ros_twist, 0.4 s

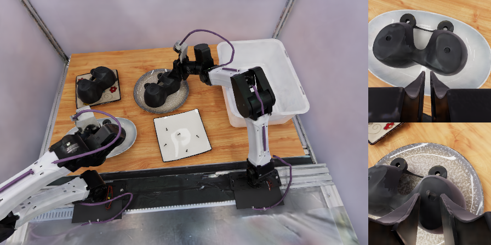R 489 -5 112, 42 85 -31, 86 -48 -15, 30. L 172 279 154, 78 33 -54, 36 -93 -5, 4. Camera -166 -18 847, 47 -3 -88, -8 -100 -1

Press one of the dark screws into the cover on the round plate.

right_twist: {linear: {x: -0.022, y: -0.053, z: 0.047}, angular: {x: -0.15, y: 0.10, z: -0.01}}
right_gripper: {position: 0.030}
left_twist: {linear: {x: 0.003, y: -0.130, z: -0.021}, angular: {x: 0.04, y: 0.33, z: -0.60}}
left_gripper: {position: 0.009}
